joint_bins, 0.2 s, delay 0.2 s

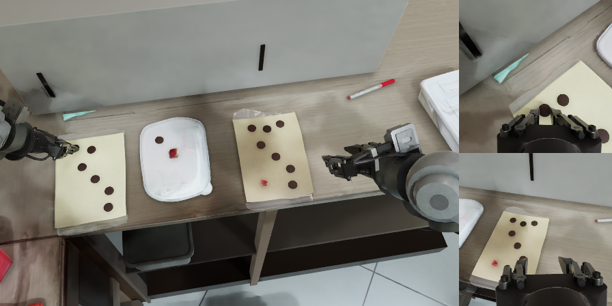R joints 53 8 -89 126 119 -36 39, 497 -255 154, 62 17 -77, 26 -97 0, 53. L joints -43 -58 125 -53 -100 18 36, 681 325 19, 36 -31 -88, -64 -77 1, 20. Camera 118 27 916, 48 -8 -88, -16 -99 0

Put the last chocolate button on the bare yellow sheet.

128 128 128 128 128 128 128 152 128 128 127 128 127 129 128 90
